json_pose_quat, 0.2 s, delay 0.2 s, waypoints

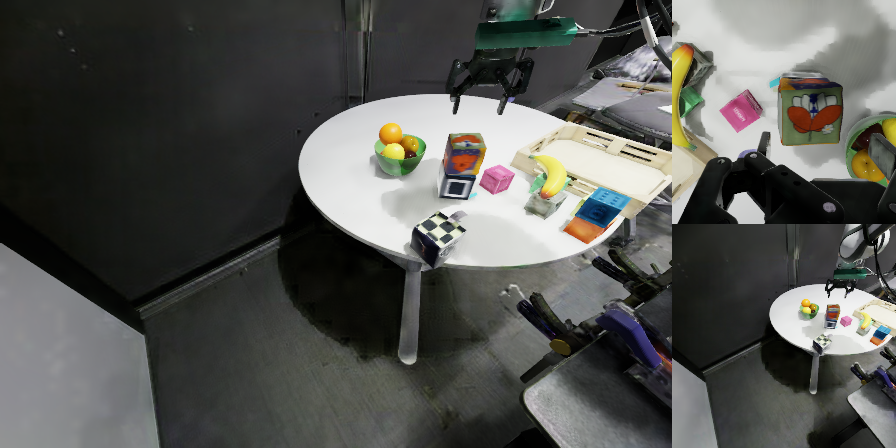R 616 -3 222, 0 0 -100, 61 79 0, 88. Camera 223 511 487, 65 -25 -71, -43 -90 -8
{"arm": {"position": [0.616, -0.003, 0.222], "rotation": [0.001, 0.323, 0.946, 0.002], "gripper": 0.088}}

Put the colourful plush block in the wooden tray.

{"arm": {"position": [0.627, -0.005, 0.190], "rotation": [0.002, 0.324, 0.946, 0.002]}}
